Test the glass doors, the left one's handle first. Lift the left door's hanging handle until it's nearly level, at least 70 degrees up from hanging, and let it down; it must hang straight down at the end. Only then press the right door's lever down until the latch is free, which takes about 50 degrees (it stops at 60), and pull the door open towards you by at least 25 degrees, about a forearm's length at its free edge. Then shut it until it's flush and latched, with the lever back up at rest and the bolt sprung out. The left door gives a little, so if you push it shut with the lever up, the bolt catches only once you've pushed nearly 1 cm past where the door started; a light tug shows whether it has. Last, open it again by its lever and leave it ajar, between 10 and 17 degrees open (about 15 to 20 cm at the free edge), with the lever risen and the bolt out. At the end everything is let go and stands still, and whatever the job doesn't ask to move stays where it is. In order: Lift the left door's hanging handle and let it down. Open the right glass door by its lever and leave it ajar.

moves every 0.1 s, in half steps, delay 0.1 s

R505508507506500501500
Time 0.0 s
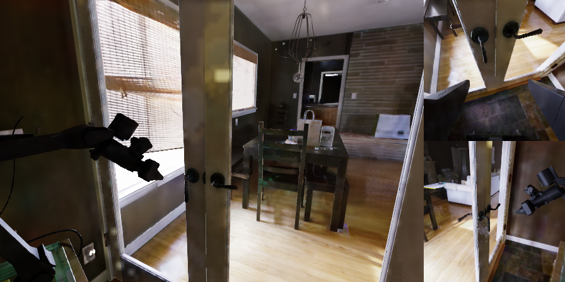C512 R451567418551566555573500431086

R508516517510500503500
R520538538525500506495
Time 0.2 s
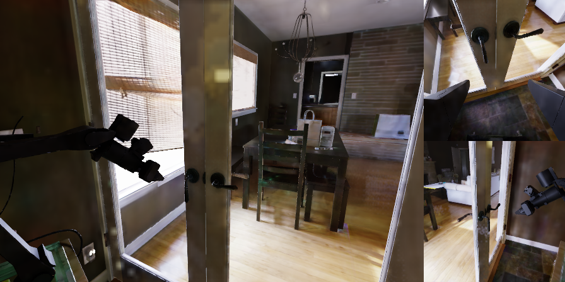C512 R452568419551565556573502431086

R528554555536500509495
R539574571548502513494
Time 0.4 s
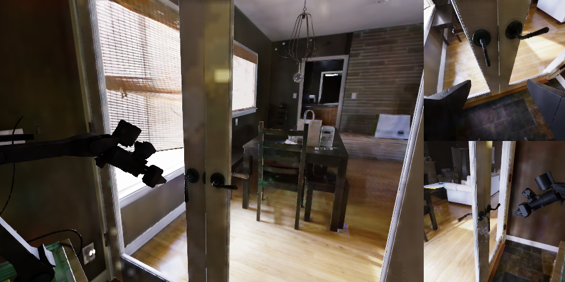C512 R454572423550561562572510432080

R542580583555500514500
R546584584559500516492
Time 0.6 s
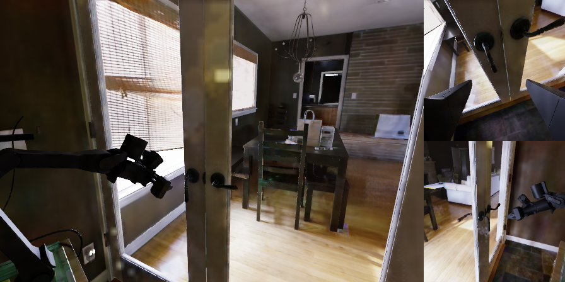C512 R458580430548552571571525434076

R546584584559500516500
R541572573552502513494
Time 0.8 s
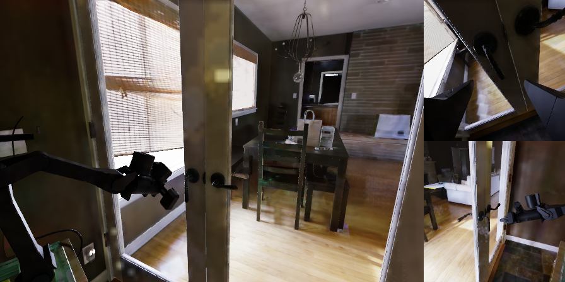C512 R462589439546539580568542440071

R533564564546500512500
R523542545531500508500
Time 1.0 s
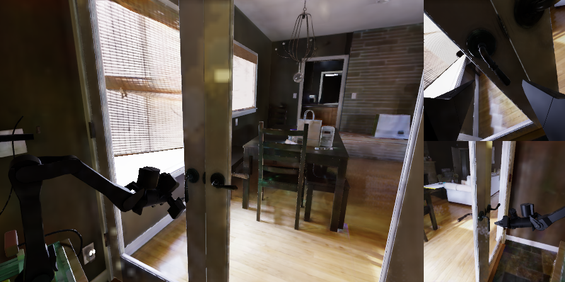C512 R466597446545527585565555448069

R516526528519500505500
R506508513508500501500
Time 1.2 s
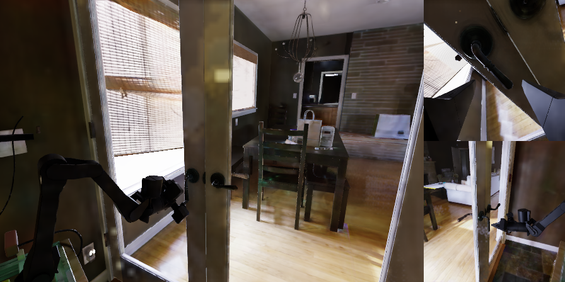C512 R468601450545520587563562454068

R503500504
hold
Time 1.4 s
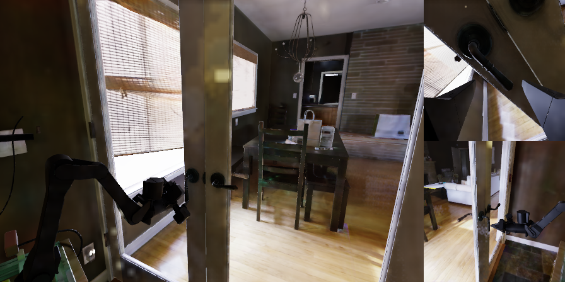C512 R469602451545518588563563455068

hold
hold
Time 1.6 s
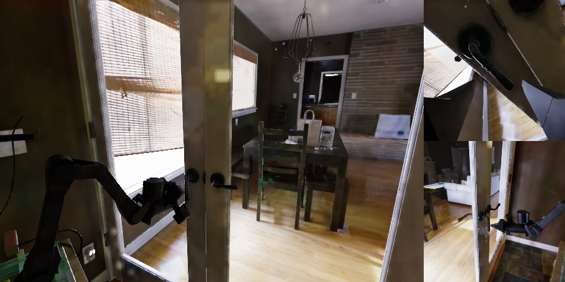C512 R469602451545518588563563455068

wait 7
R503498510
R508498517
R518496530
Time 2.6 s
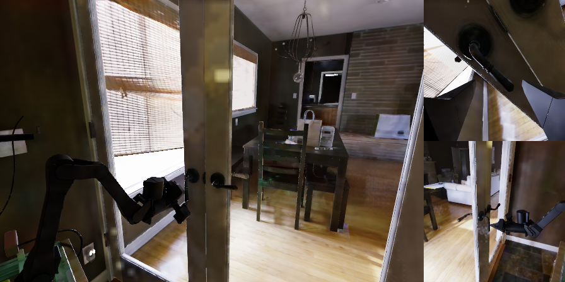C512 R469602452545518588564563455068

R522496539
R520498544
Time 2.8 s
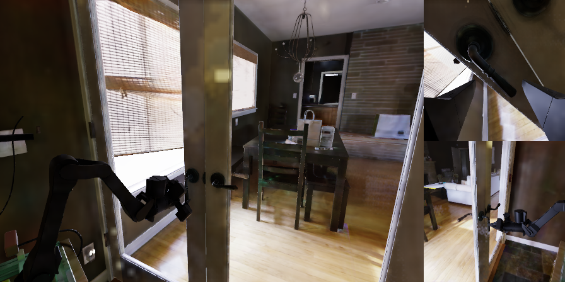C512 R471601455545518588564563455068

R516502540
R495506533
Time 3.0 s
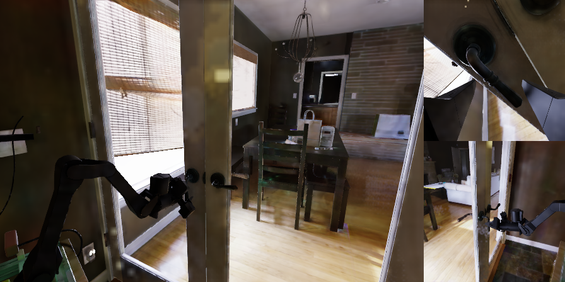C512 R473601459545518588564562455068

R474506530
R446500532500500502500
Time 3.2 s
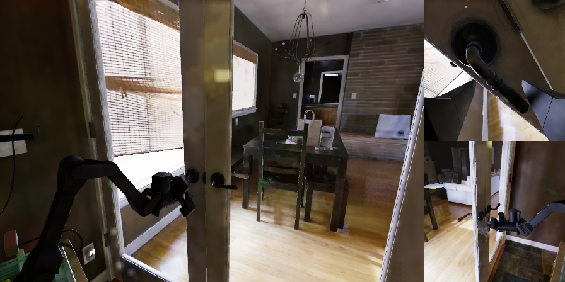C512 R472602463545518588564562455068

R430490536
R428474535
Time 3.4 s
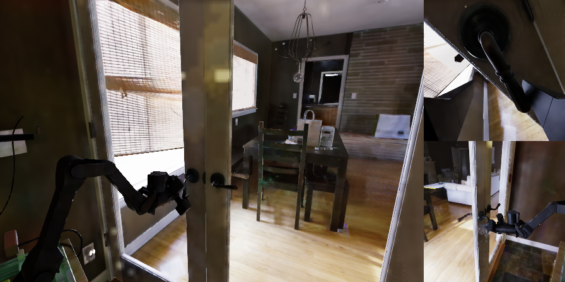C512 R466601466545518587564562454068

R438462531502500502500
R453456523
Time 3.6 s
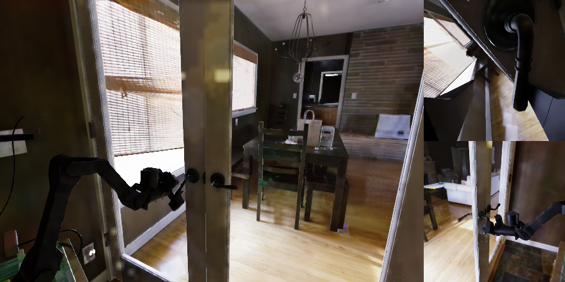C512 R459598470545518588564562455068

R464452517
R479466509
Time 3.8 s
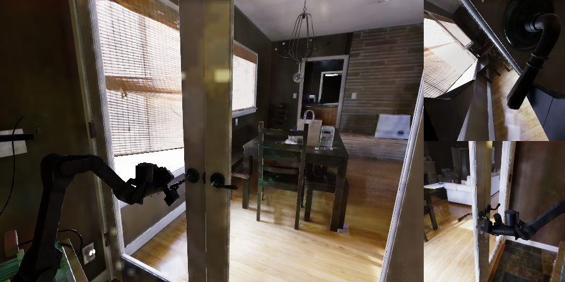C512 R455594472545518587563563455068

R488476504
R496490503
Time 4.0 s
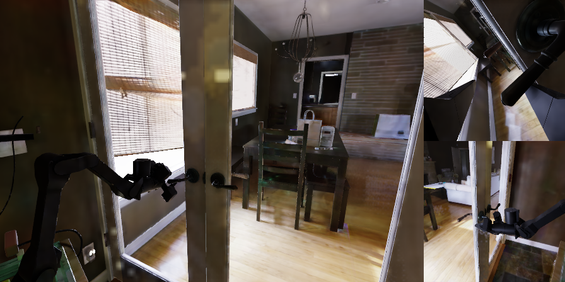C512 R453591473545518588563563455068

R498494502
R500496500
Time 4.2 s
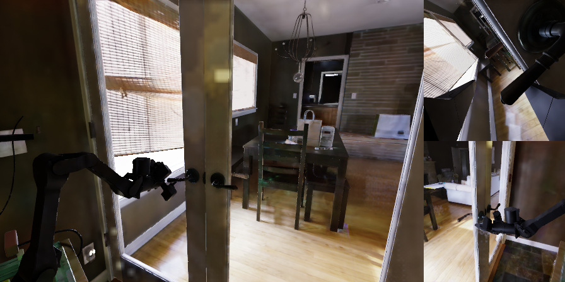C512 R453590473545518587563563455068

hold
hold
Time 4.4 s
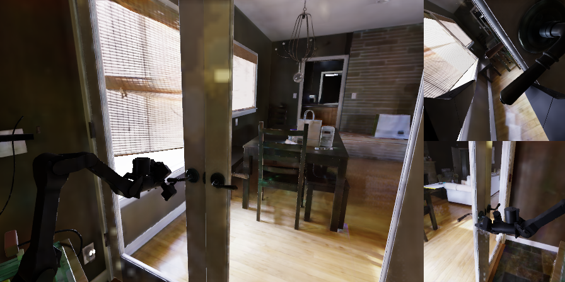C512 R453590473545518587563563455068

R502506500
R508514497
R517528492
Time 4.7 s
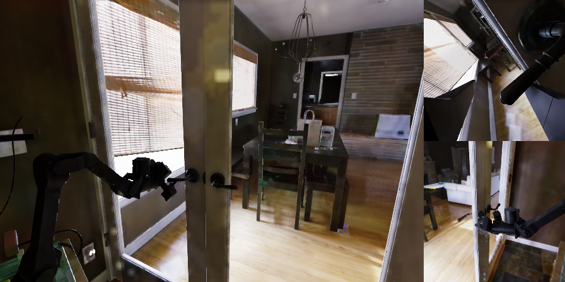C512 R453591473545518588563563455068

R525540488
R544546480
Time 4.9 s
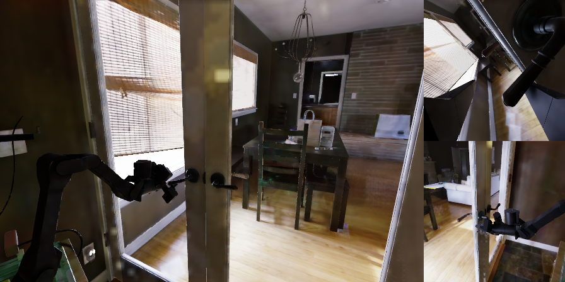C512 R455594472545518588563563455068

R555546474
R566534466
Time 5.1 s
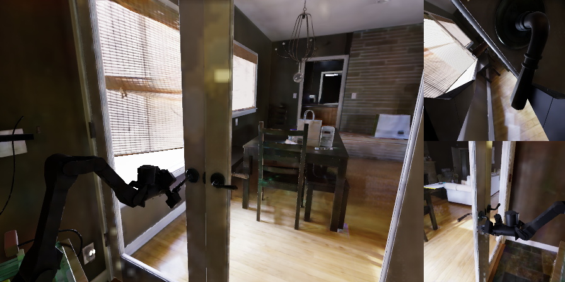C512 R458597470545518588563563455068

R571524461
R560510465
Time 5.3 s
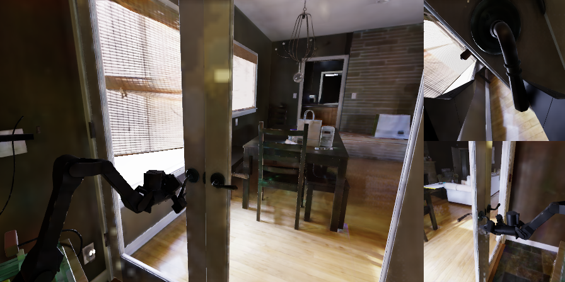C512 R465601467545517588563564455068

R546498469498500498500
R511498464
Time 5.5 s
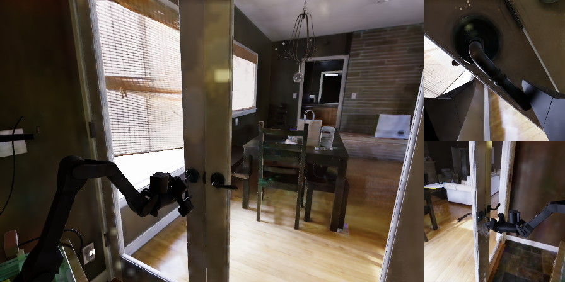C512 R472602462545517588563564455068

R491500455
R477502451502502502500
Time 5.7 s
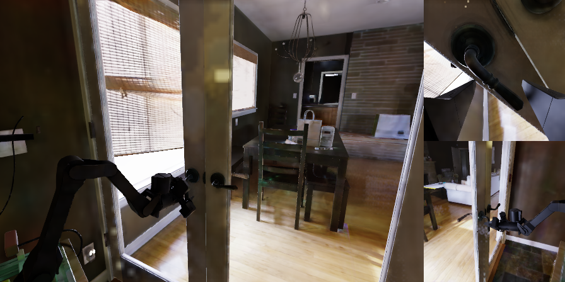C512 R473601458545518588563563455068

R477504451507504503500
R494498458513512506500
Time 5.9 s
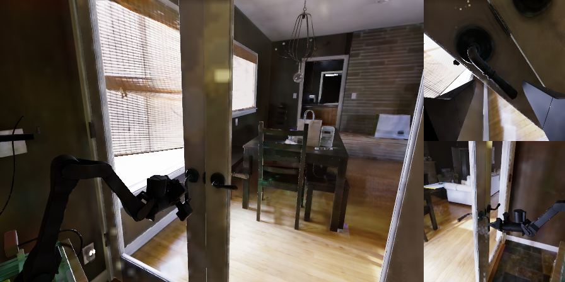C512 R471601454546517587563564455068

R508494471520518509500
R524486472528526514500
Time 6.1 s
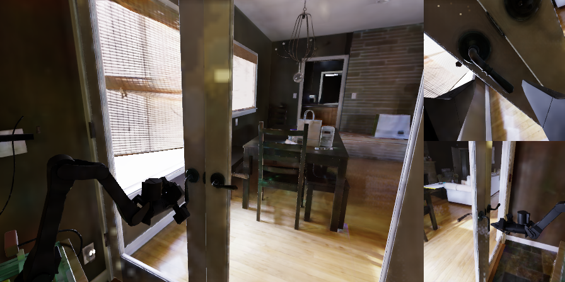C512 R470600450549513586559568456068

R532486469533530518500
R545480461535534519493
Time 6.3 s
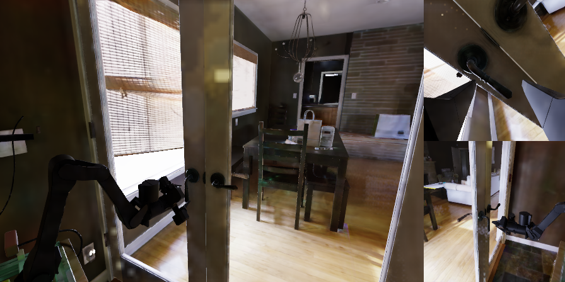C512 R473599447557507582551575458068

R550476456537536519493
R557476458539536519500
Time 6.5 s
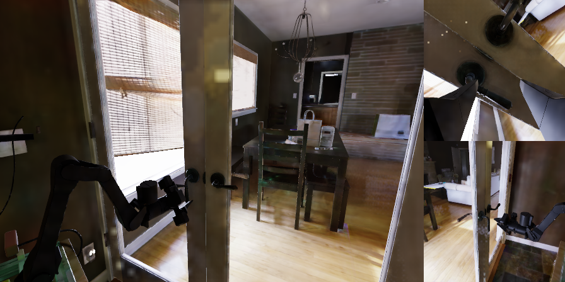C512 R478596443566501575542582462060

R559474461539536519500
R564474465537536519495
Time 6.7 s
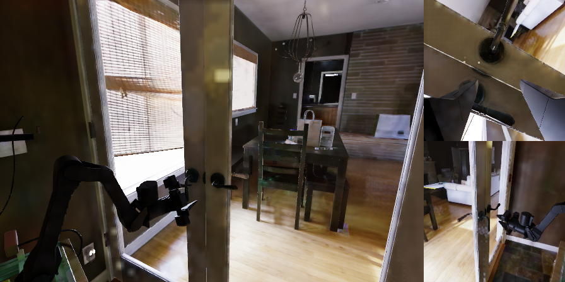C512 R483594439576496565532589468062

R564474469537534519495
R561476473535532515500
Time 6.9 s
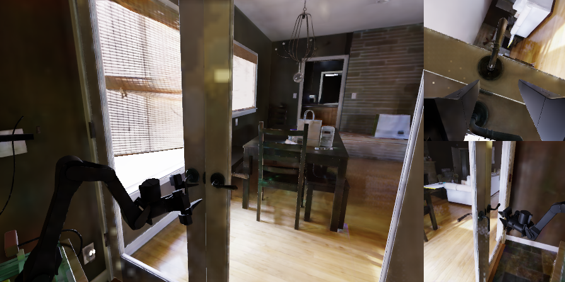C512 R488591437582494557525593474056

R557476478532528514500
R548484483524522513500
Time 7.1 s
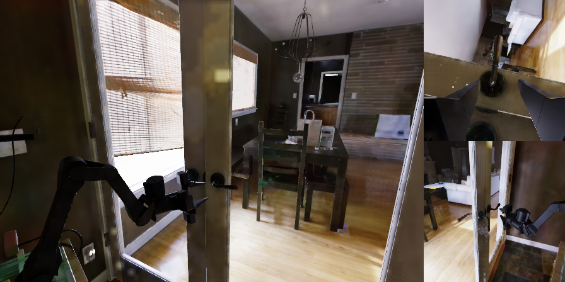C512 R496588433590492544515598486055

R539486488518516510500
R525494492509510505500
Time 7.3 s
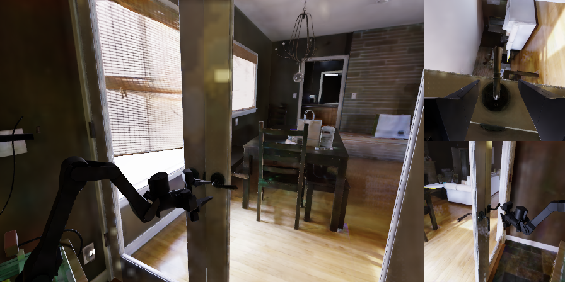C512 R501587432593493536511599493055

R517496493504506501500
R508500497
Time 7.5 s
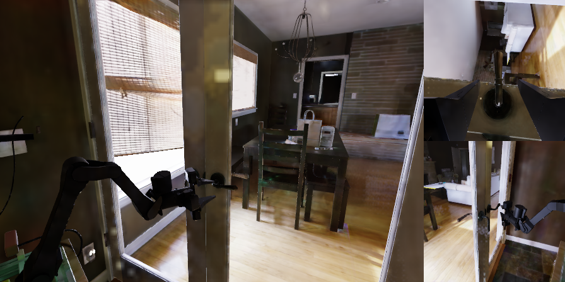C512 R503586431594493533509599495055

hold
hold
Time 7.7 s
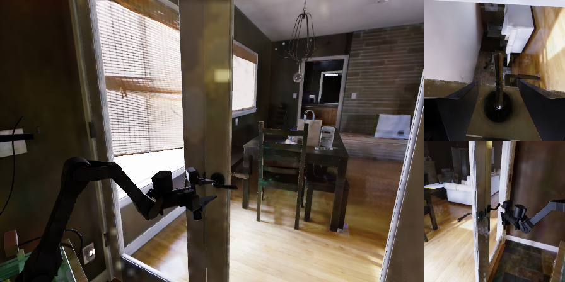C512 R503586431594493533509599495055

hold
hold
hold
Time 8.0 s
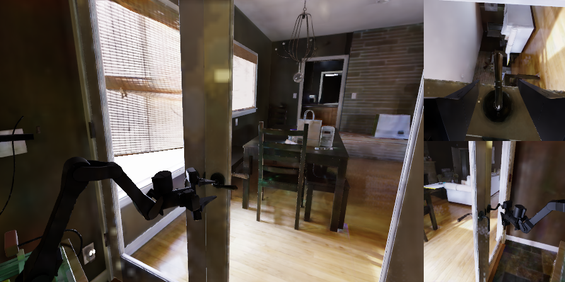C512 R503586431594493533509599495055

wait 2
R509498507
R516500514498500502500
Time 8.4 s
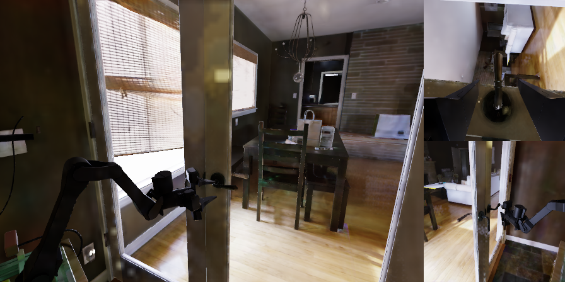C512 R504586431594493533509599495055

R527498522498500502495
R536496525498498502495
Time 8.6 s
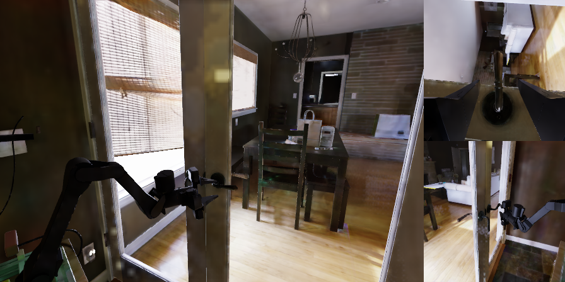C512 R506586433594494533509599495055

R536496523500498500487
R531498518500500500494
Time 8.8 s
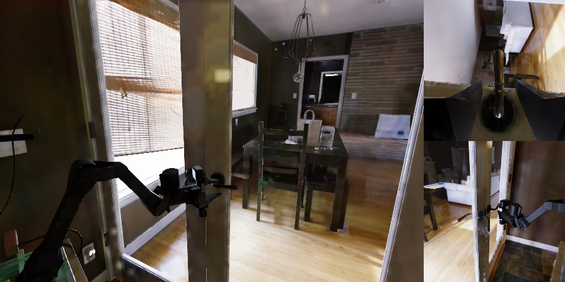C512 R509586435594494533508600494046

R518500512500500500489
R509500505
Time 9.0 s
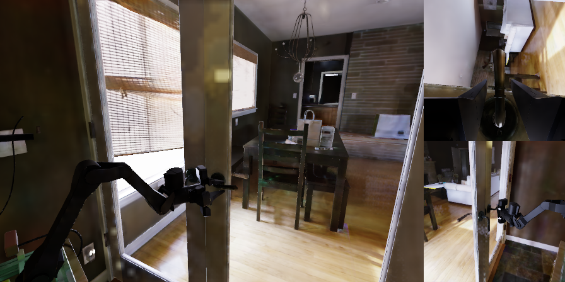C512 R512586437594494533508600494037

R502500502500500502462
R500502502503500506471
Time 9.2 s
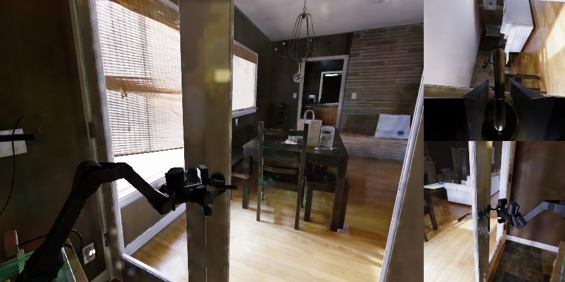C512 R513586437594495533508600494024

R502512502511500523481
R503520504520498538489
